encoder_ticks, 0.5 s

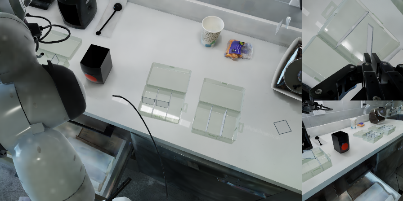R joints 24 28 8 -88 -6 117 6, 596 353 133, 2 -1 -100, -46 89 -2, 5. Camera -1 -151 962, 45 4 -89, 9 -100 0
2324,2366,2141,1045,1981,3377,2118,5

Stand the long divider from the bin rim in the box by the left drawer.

2325,2387,2143,1047,1989,3392,2125,0
